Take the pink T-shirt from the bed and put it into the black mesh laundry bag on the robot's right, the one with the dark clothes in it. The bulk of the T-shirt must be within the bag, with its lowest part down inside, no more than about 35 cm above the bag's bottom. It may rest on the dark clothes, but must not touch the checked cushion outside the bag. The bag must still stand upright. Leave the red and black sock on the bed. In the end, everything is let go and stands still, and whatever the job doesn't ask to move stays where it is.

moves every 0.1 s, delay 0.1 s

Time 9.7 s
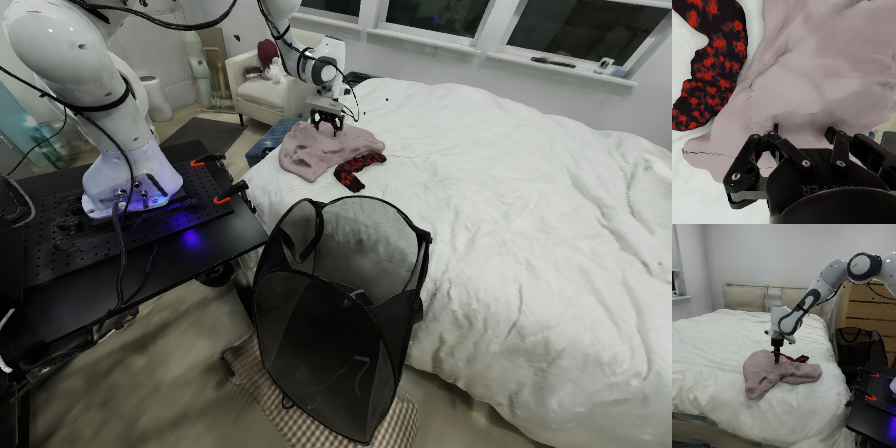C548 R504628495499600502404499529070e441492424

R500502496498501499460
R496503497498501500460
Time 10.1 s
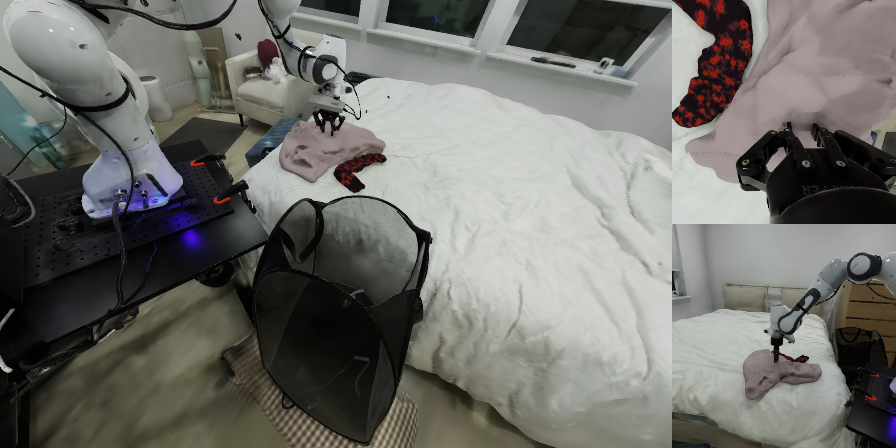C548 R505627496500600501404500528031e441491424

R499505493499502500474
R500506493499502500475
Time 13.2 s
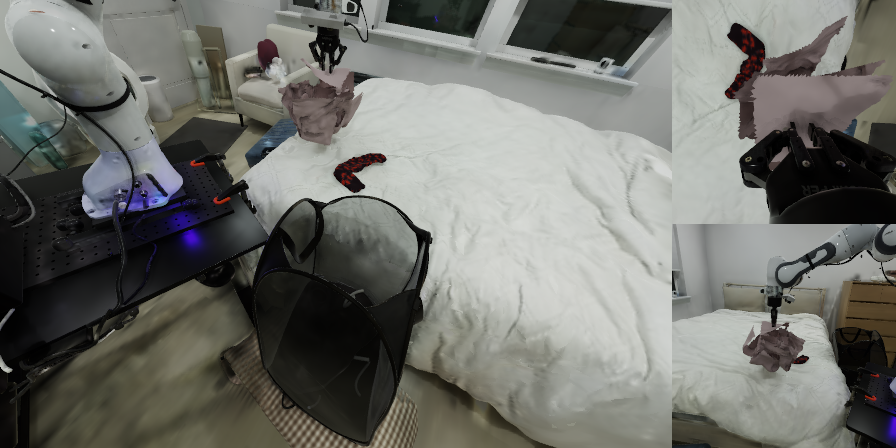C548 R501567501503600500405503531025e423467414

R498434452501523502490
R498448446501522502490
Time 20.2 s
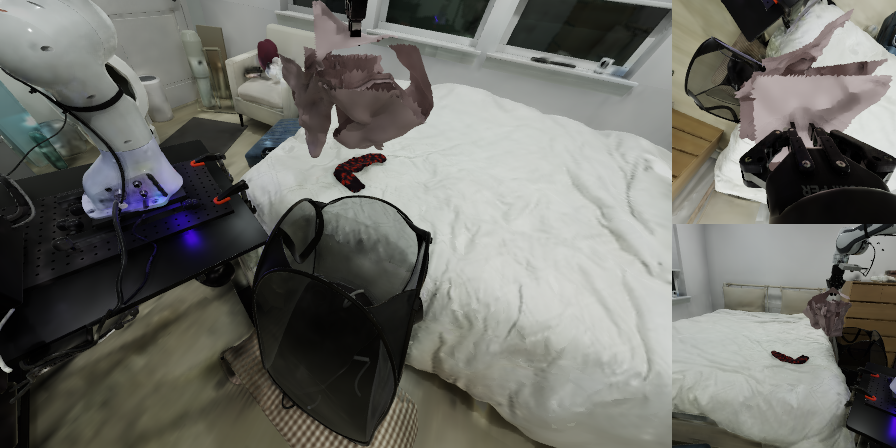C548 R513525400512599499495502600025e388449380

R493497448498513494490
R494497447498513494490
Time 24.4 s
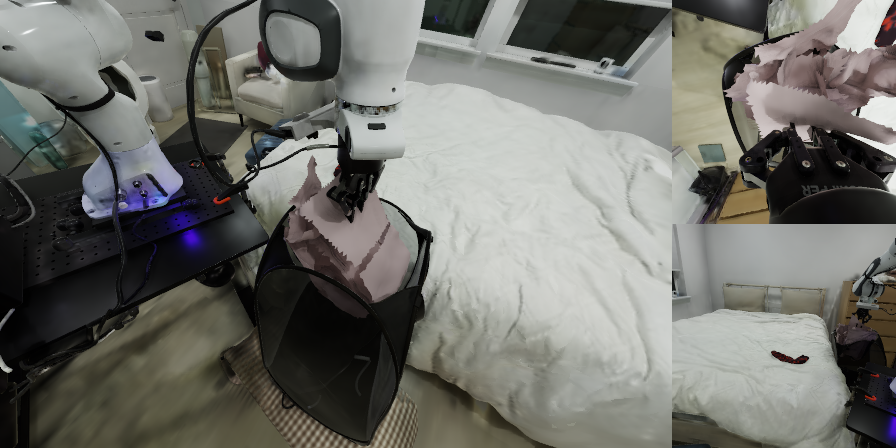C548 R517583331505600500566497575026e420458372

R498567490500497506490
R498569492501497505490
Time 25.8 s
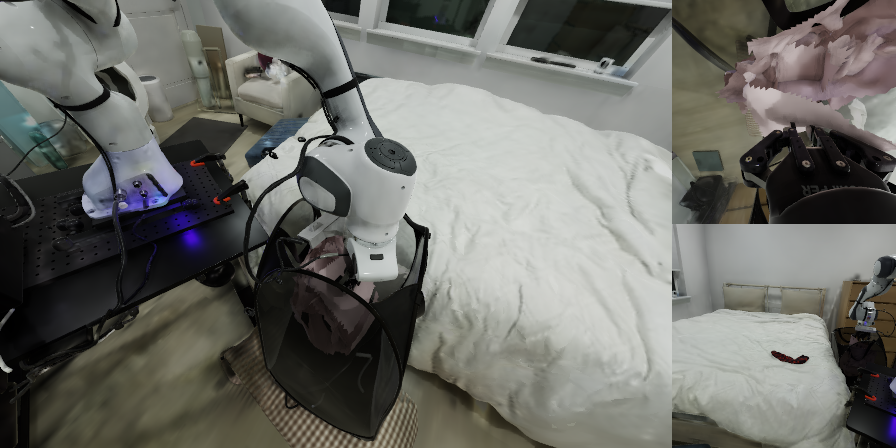C548 R522626315500600499565500576024e447483363

R500511496
R499512496
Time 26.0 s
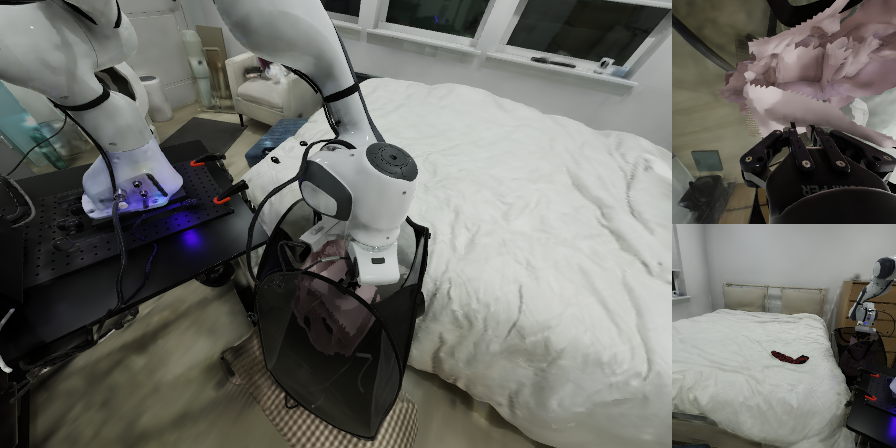C548 R523627315500600500565500576024e448484362

R498513497
R497513497
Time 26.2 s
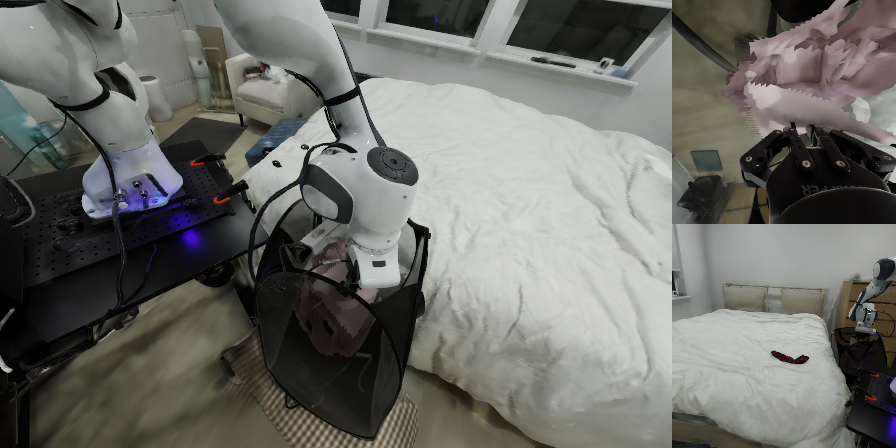C548 R523628314500600500565500576024e449485361

R497513497
R497510498
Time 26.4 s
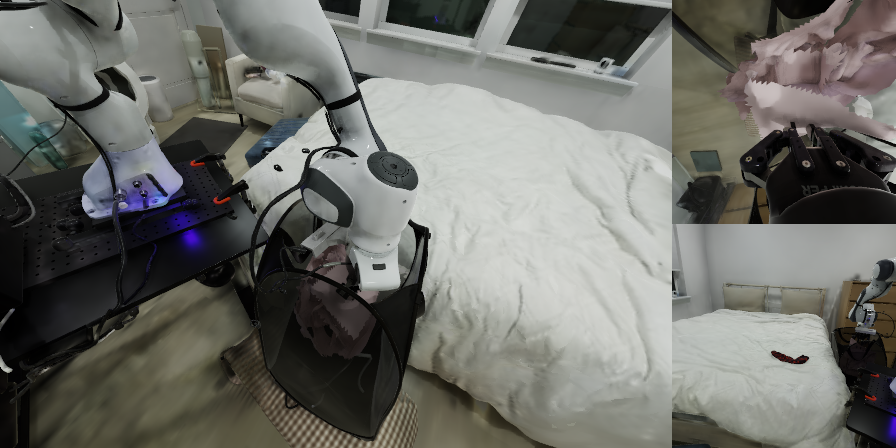C548 R523629314500600500565500576024e449486361

R497507499
R497504500
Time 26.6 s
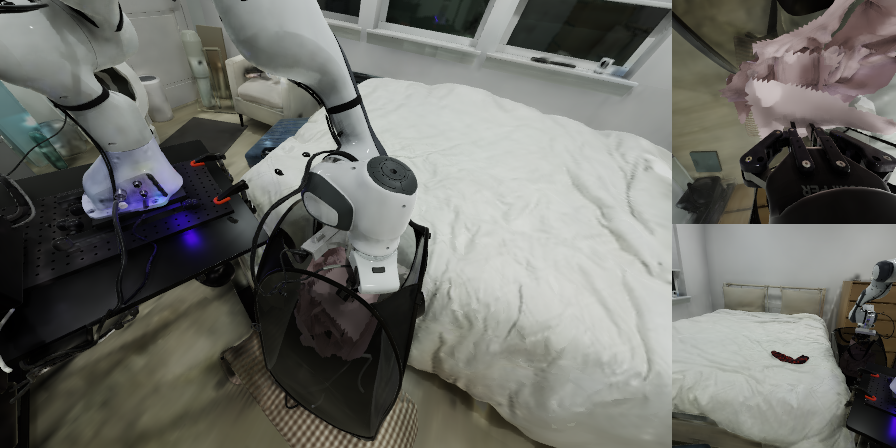C548 R523631313500600500565500576024e450487360

R496502500
R496501500
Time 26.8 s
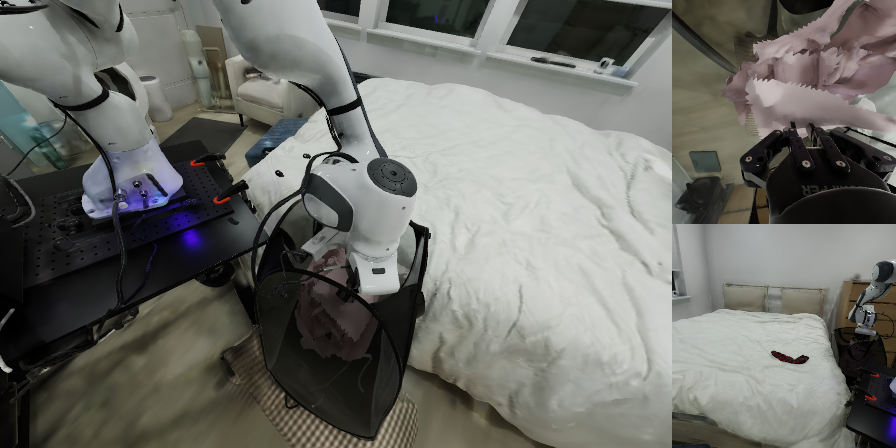C548 R523631313500600500565500576024e450488360

R497501500
R497500500
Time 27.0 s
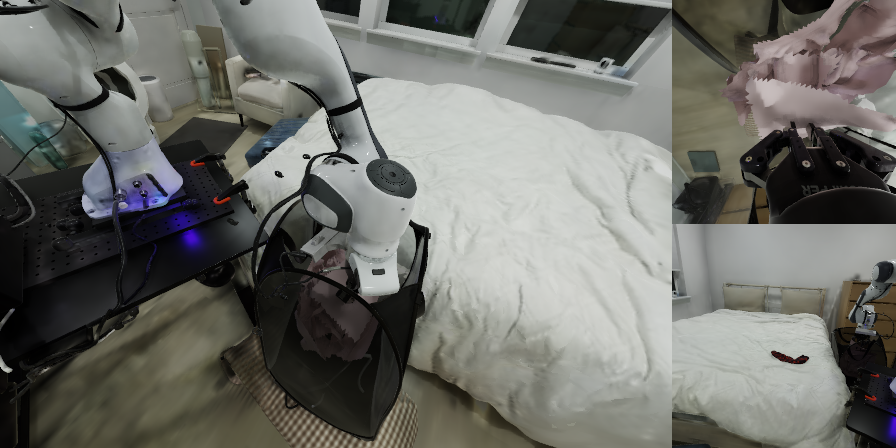C548 R523631313500600500564500577024e450488360

R497500501
R498500501
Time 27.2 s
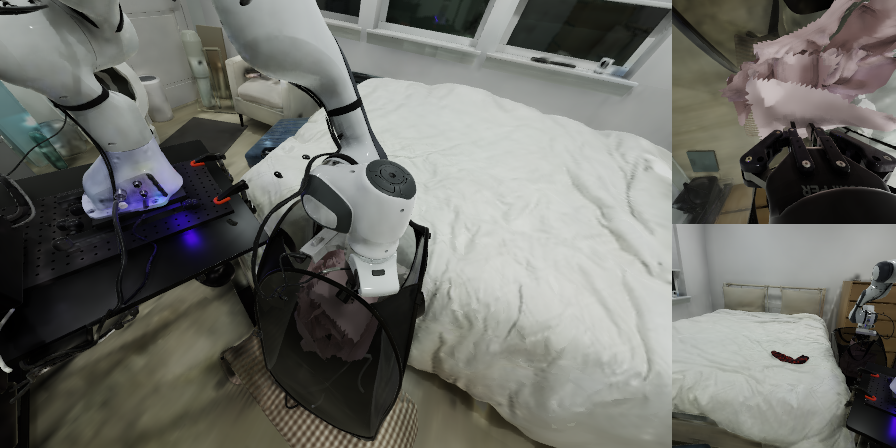C548 R523631313500600500563500577024e450488360

R498500501
R498500501
R498500501
R498500501
R498499501
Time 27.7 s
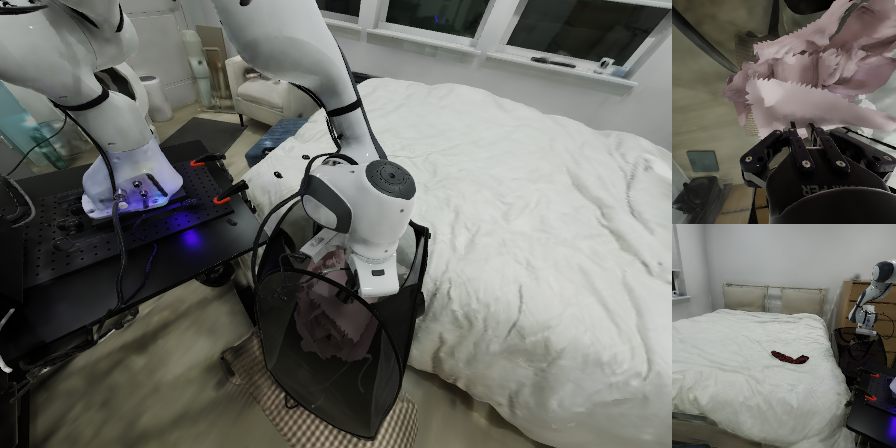C548 R523632313500600500563500577024e450488360

hold
hold
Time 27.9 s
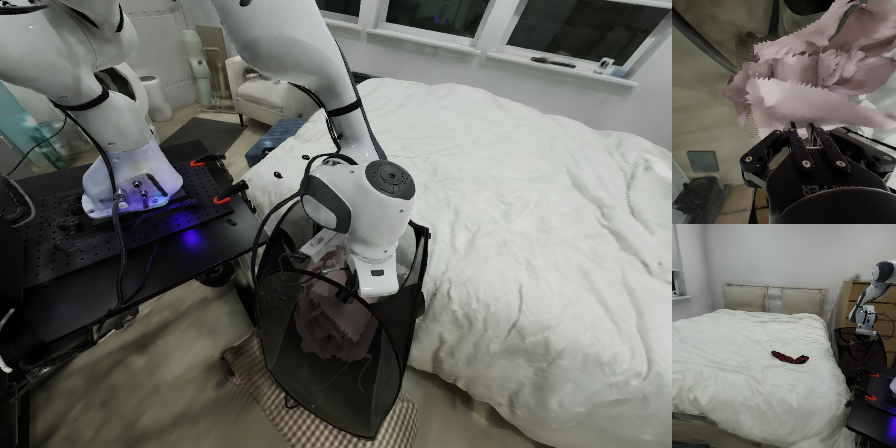C548 R523632313500600500563500577024e450488360

hold
hold
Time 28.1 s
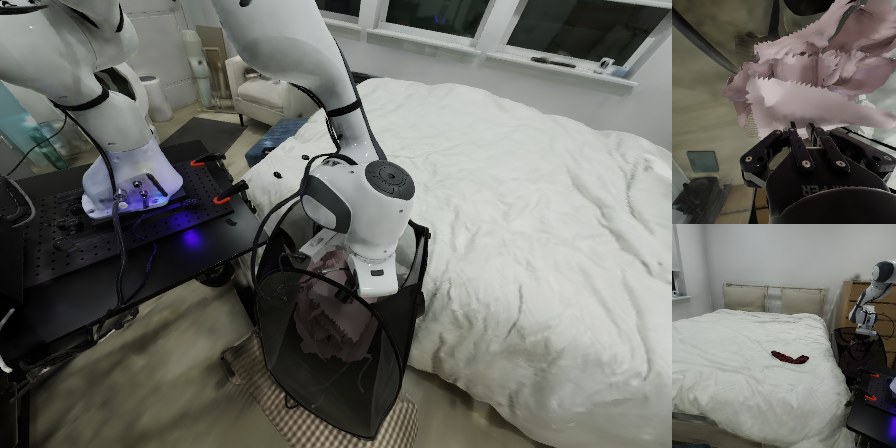C548 R522632313500600500563500577024e450488360

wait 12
R501503501499500500490
R502506502498500500490
R502508503497500499490
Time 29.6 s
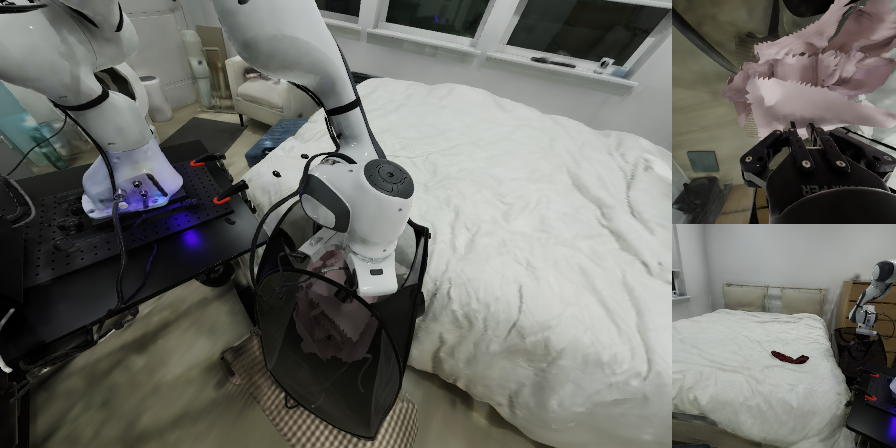C548 R522632313500600500563500577024e450487360

R502511503497501499490
R502513503496501500490
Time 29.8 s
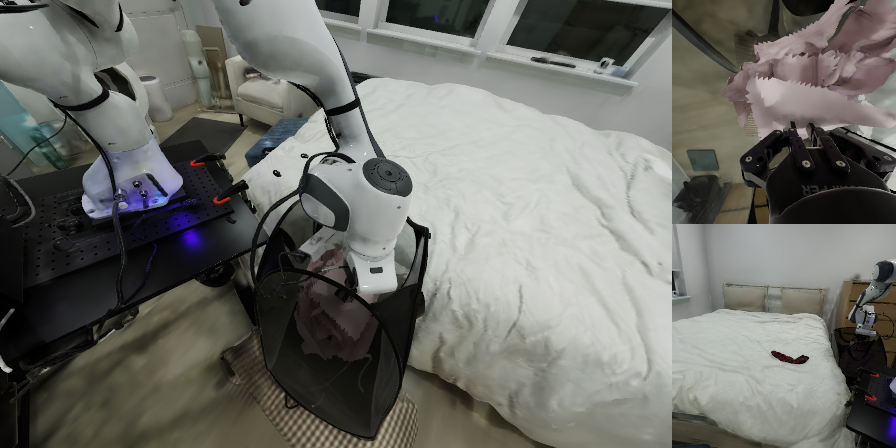C548 R523632314501600499563500578024e450487361

R501513502497501500490
R501515501497501500490
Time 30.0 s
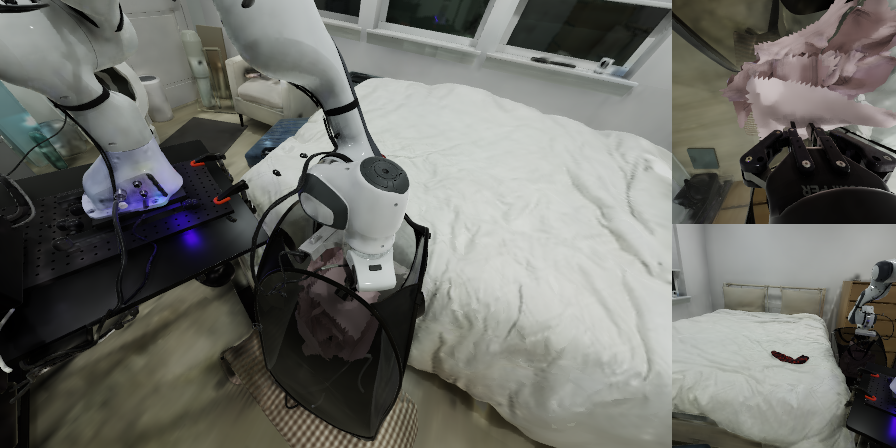C548 R523632315502600498563500578024e450487361

R500517501496502500490
R500519501496502501490
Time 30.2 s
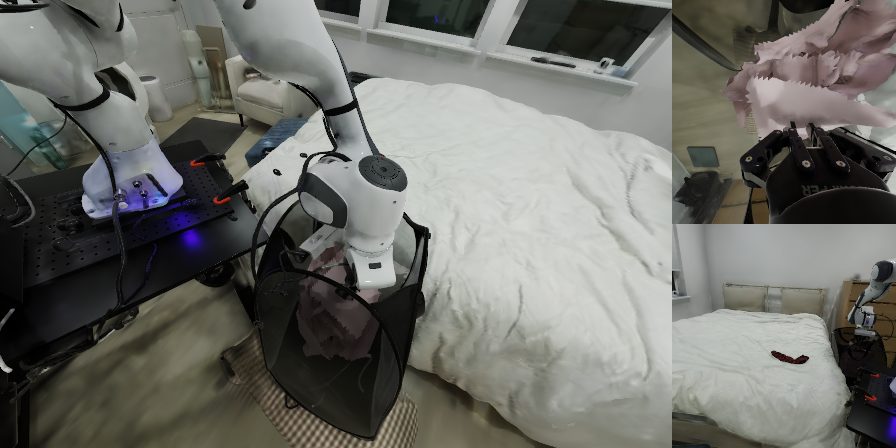C548 R523633315503600497562500578024e450487362

R500521502496502501490
R500500500500500500490
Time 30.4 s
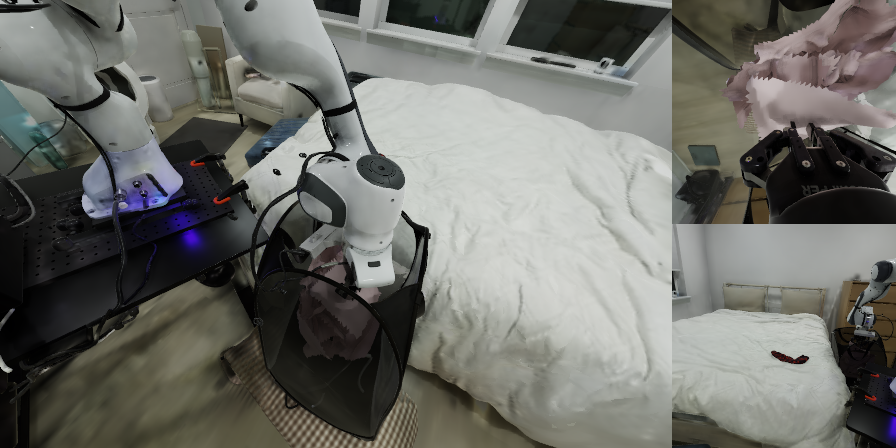C548 R524633315503600496563501578024e450488362

R500500500
hold
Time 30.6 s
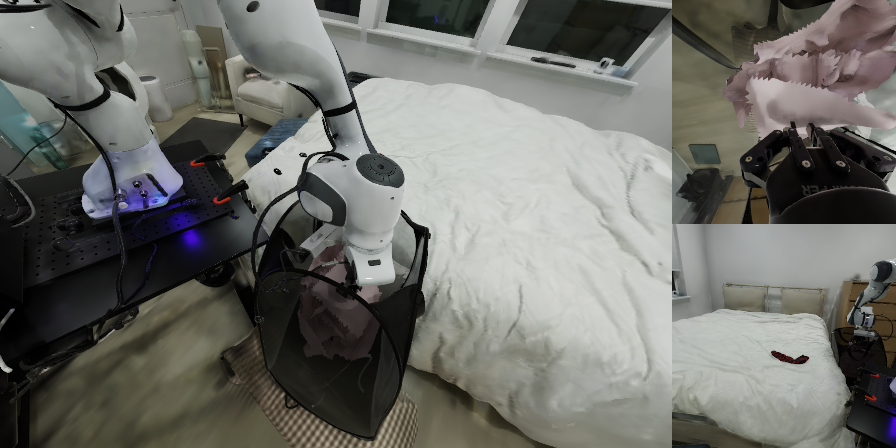C548 R524633315504600496563501578024e451488363

hold
R499502500
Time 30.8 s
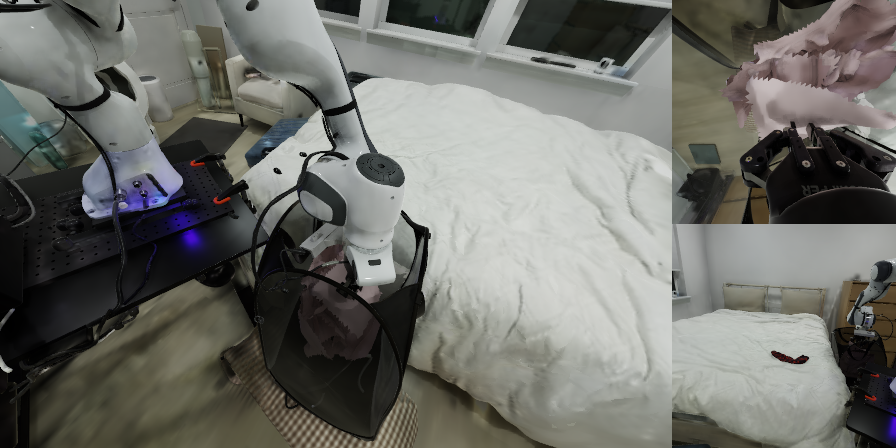C548 R524632315504600496563501578024e451487363

R498502500
R499502500500500501540
R499502501500500501540
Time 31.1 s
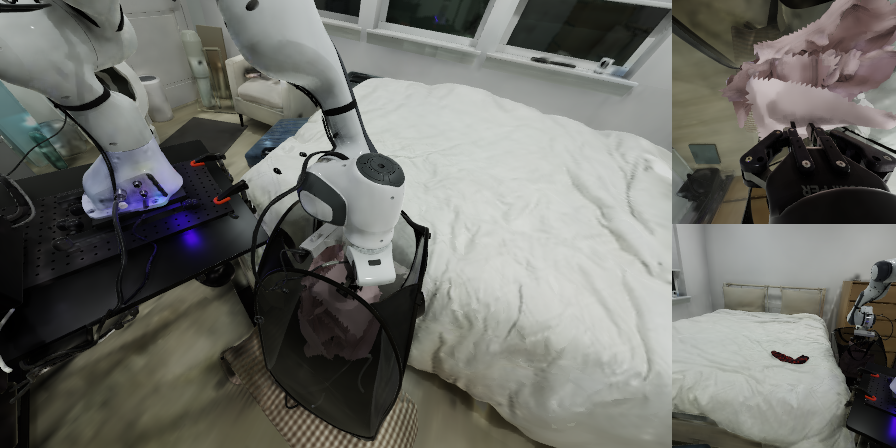C548 R524632315504600496563501578024e450487363

R499502501500500501540
R499502500500500500540
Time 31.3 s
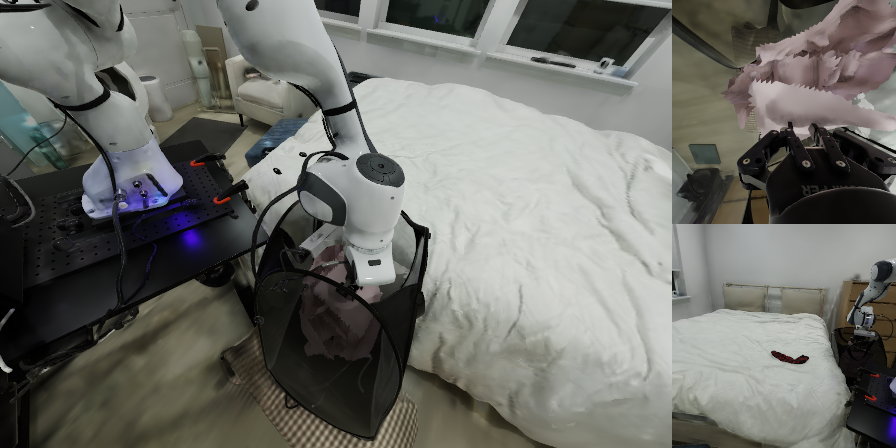C548 R524633315504600496563501578037e450487363

R499501500500500500540
R500501499500500500536
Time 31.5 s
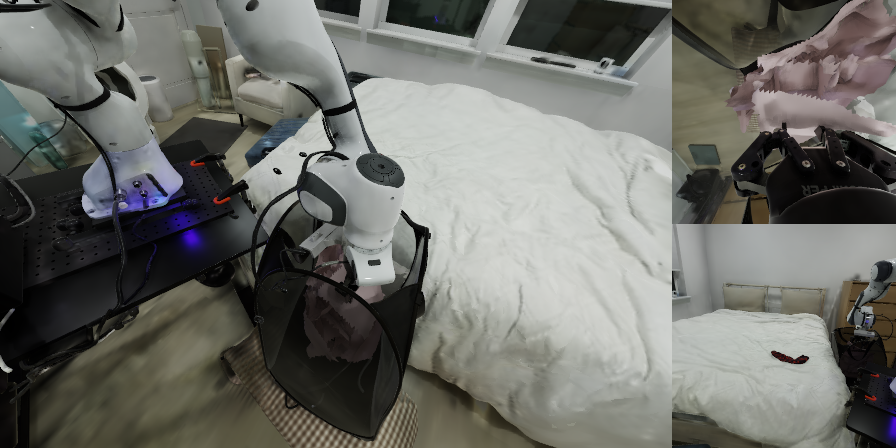C548 R524633316504600496563501578055e450487363

R500501499500500500527
R501500499500500500518
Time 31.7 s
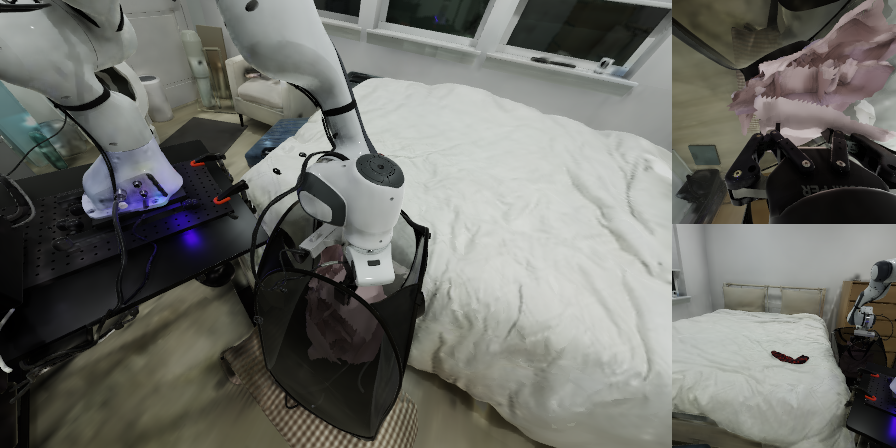C548 R524633316504600496563501578074e450487362

R501500499500500500508
hold
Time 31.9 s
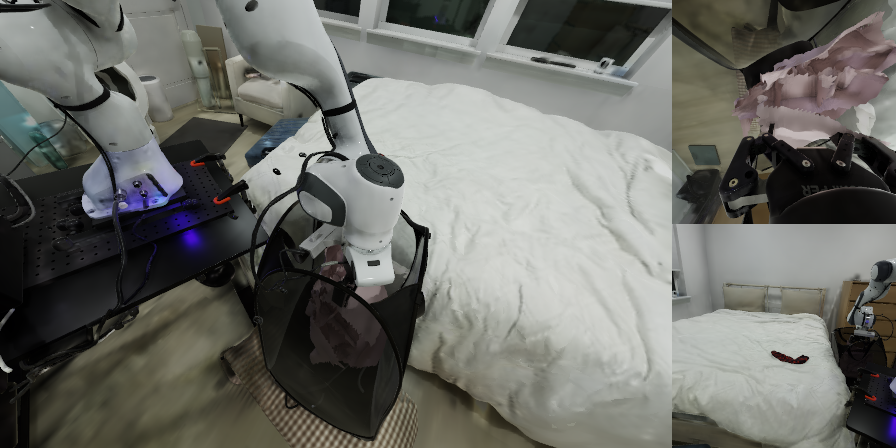C548 R524633316504600496563501578087e450487362

hold
hold
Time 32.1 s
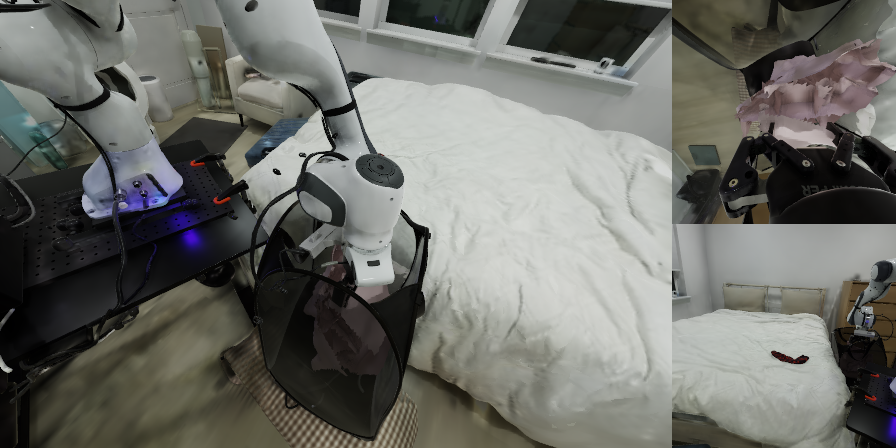C548 R524633315504600496563501578087e450487362

hold
hold
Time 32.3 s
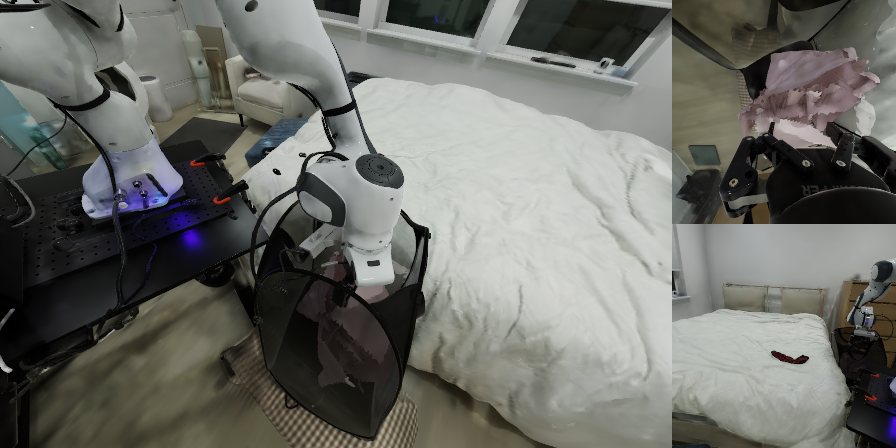C548 R524633316504600496563501578087e450487362

hold
hold
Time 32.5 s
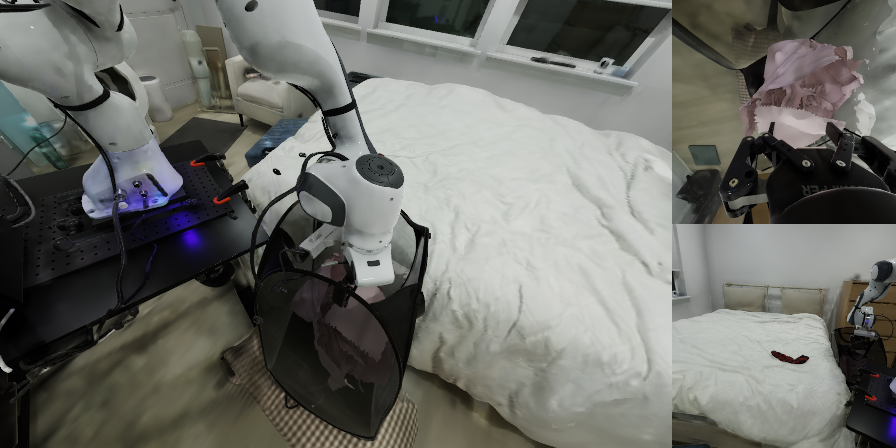C548 R524633316504600496563501578087e450487362

R501489500
R501477500
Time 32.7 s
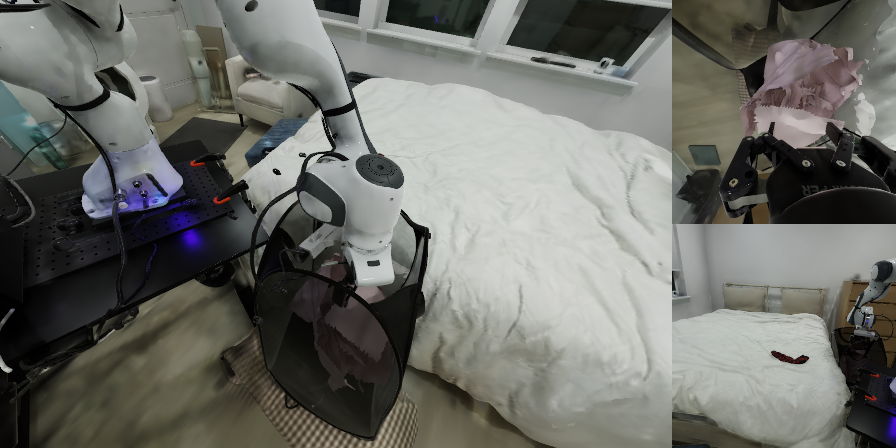C548 R524633315504600496563501578087e450487362

R500454502
R498434503
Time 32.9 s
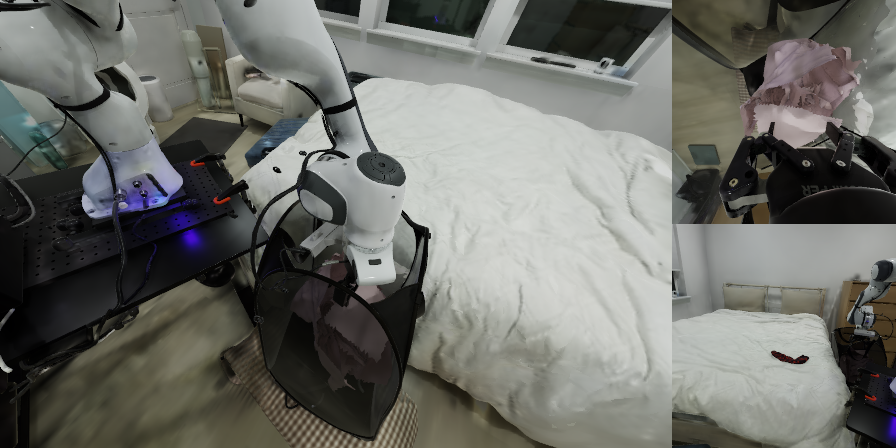C548 R524631316504600496563500578087e449486363

R494421507
R489415511
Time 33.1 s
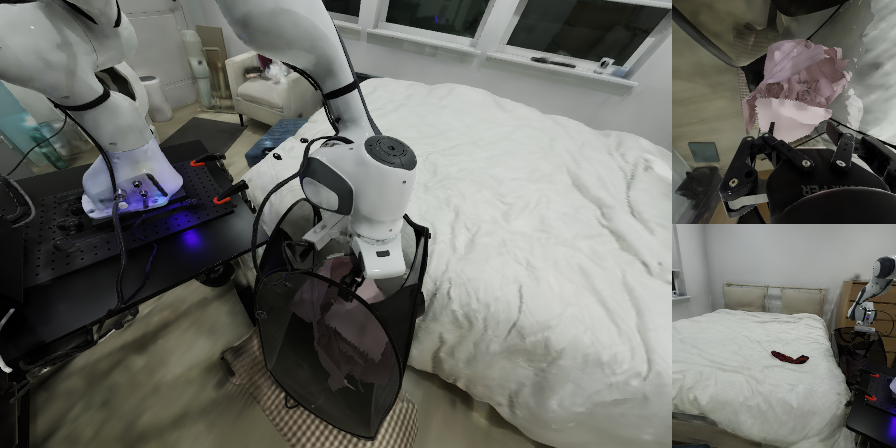C548 R526622315504600497562500579087e447482363

R485416516
R482419518
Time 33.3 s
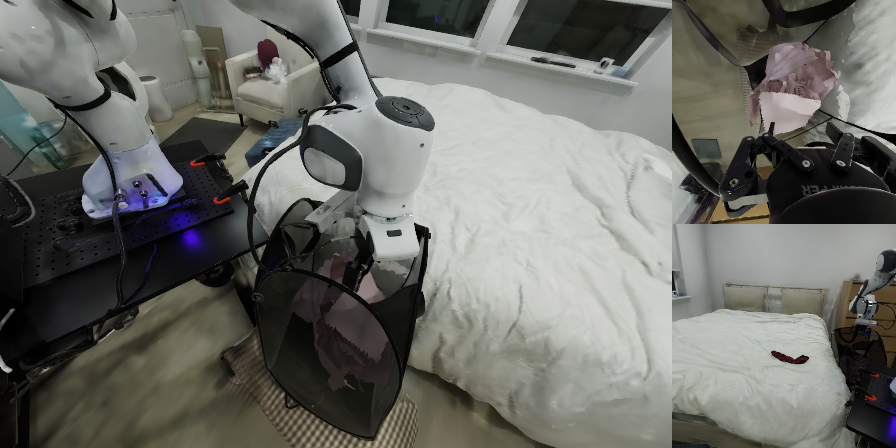C548 R527609316505600497562500579087e441475366

R482422519
R482424518
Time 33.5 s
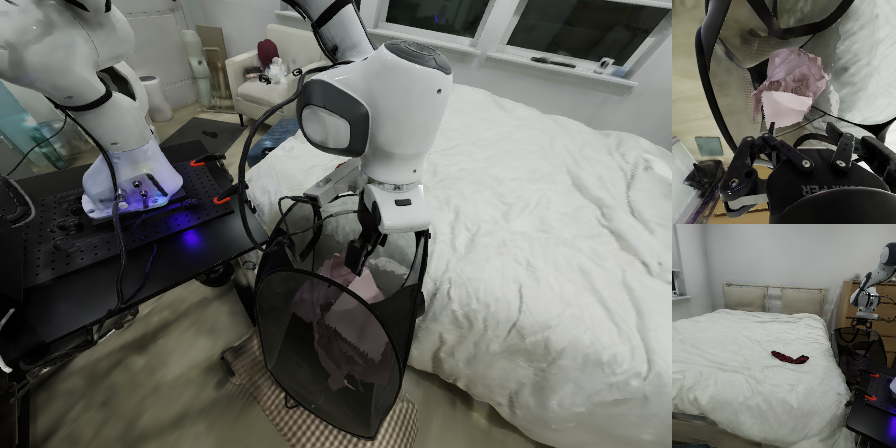C548 R526597318504600496562500579087e435469368

R483425518
R484425517
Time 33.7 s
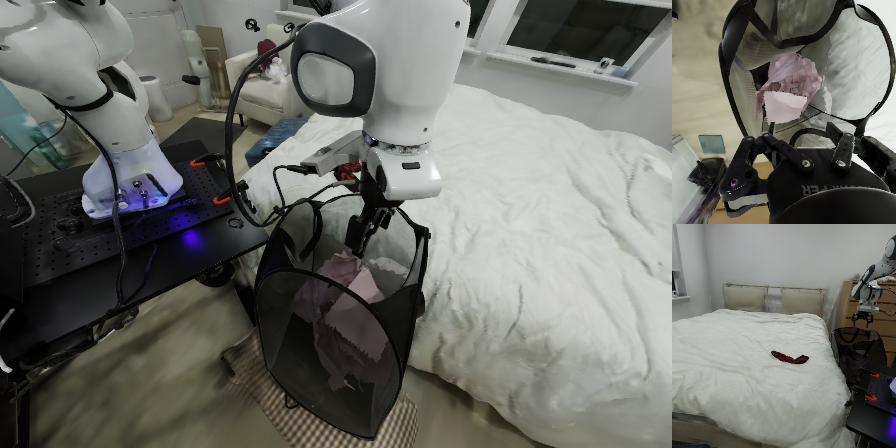C548 R525585320504600496562500579087e429464370

R487448514
R489472510
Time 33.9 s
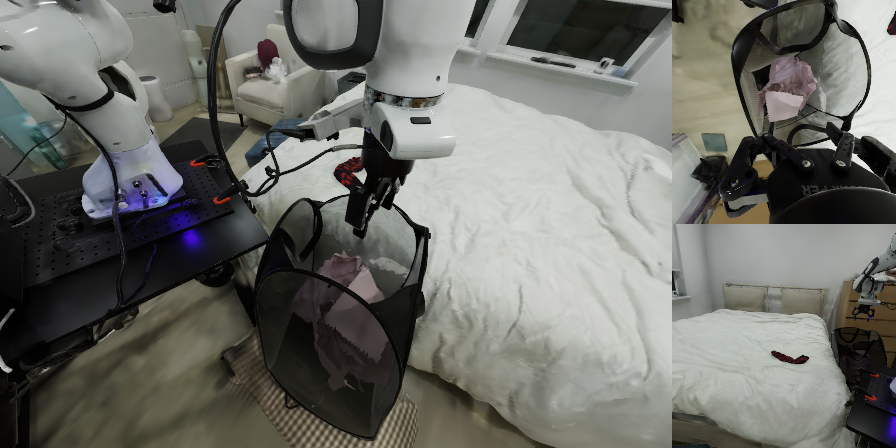C548 R524574322504600496562500579087e423460371

R492493506
R493505503
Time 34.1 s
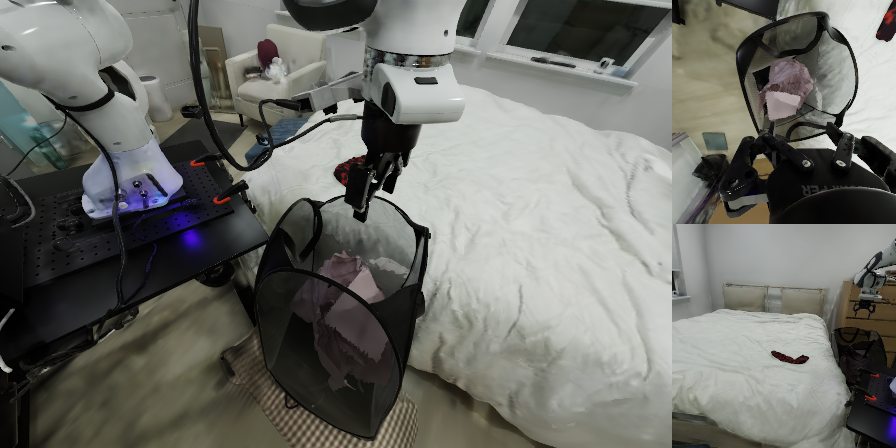C548 R523568323505600497562500579087e419458372

R495507502
R497505502
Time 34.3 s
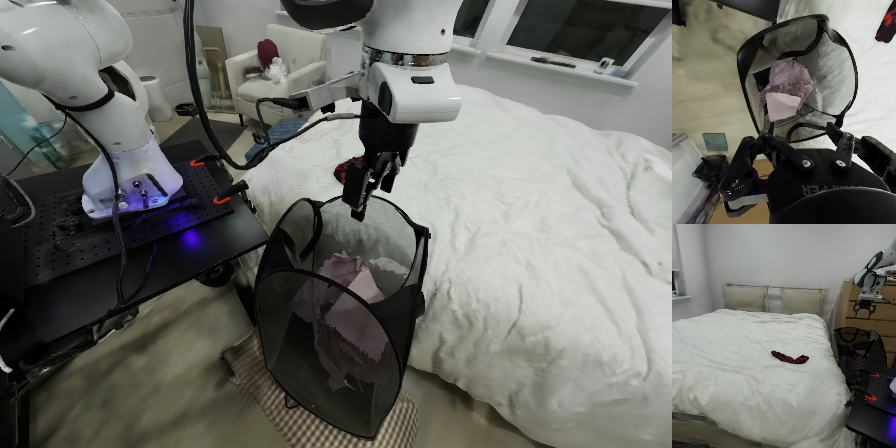C548 R522568323504600497562500578087e418457372

R499503502
hold
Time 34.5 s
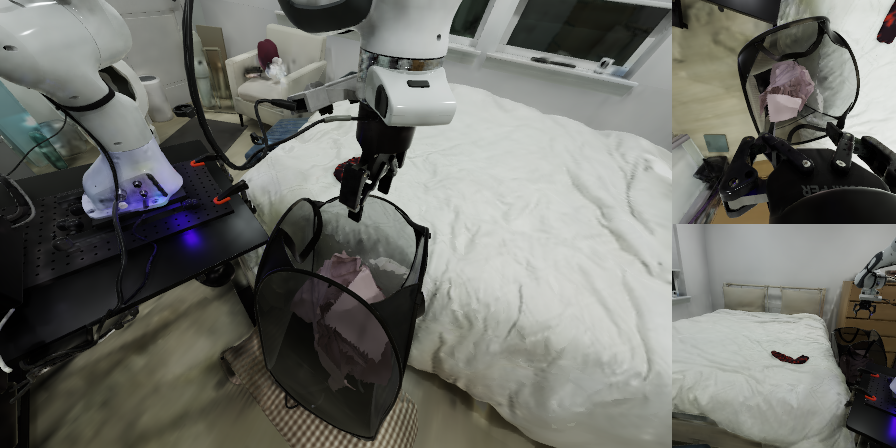C548 R521569323503600497562501578087e418457372

R502500499
R502500498
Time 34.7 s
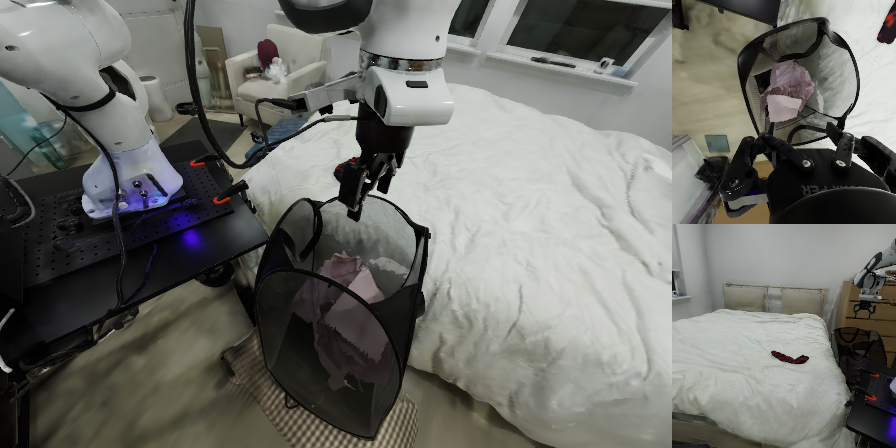C548 R521569324503600496563501578087e418457372

R502500498
R502500499
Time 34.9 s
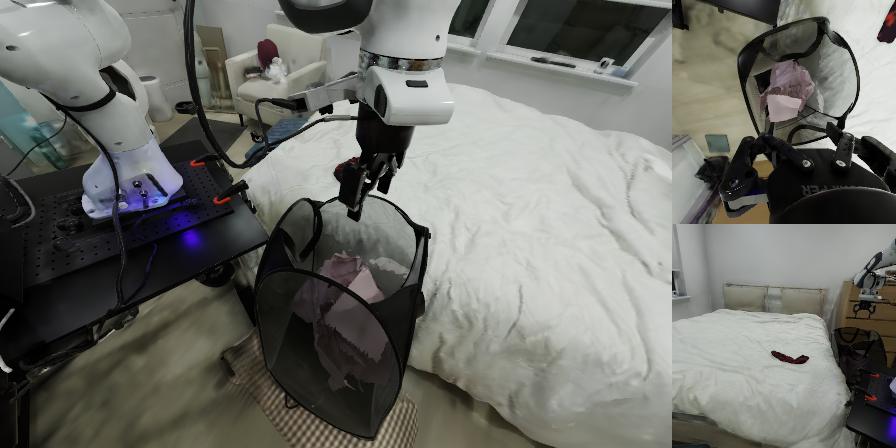C548 R521569324503600496563501578087e418457372

hold
hold
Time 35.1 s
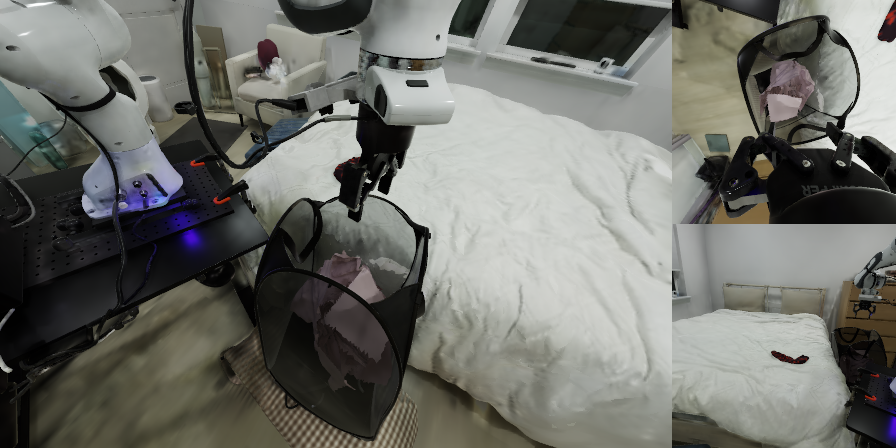C548 R521569323503600496563501578087e418457372

hold
hold
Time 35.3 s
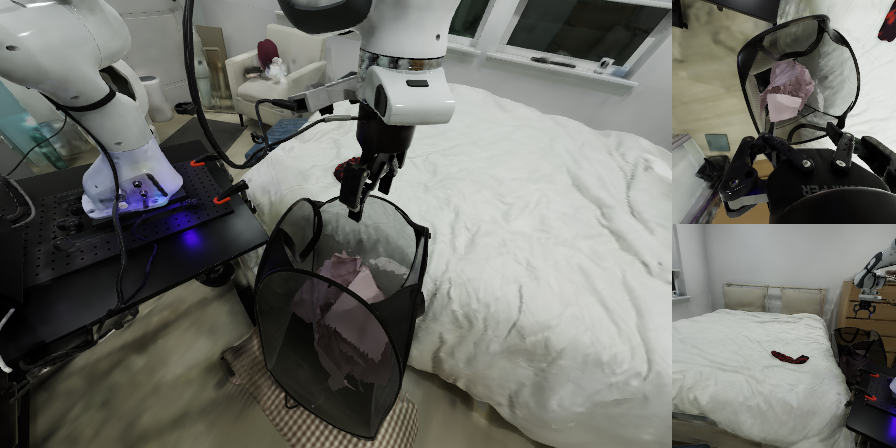C548 R521569323504600496563501578087e418457372

hold
hold
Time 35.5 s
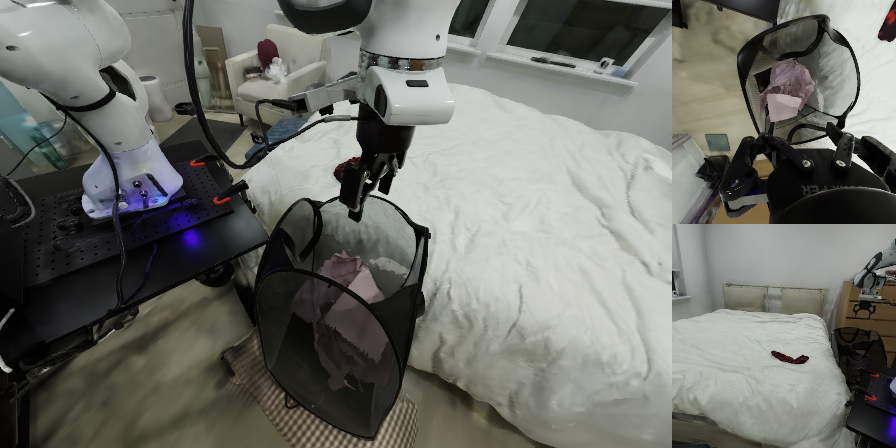C548 R521569323504600496563501578087e418457372

hold
hold
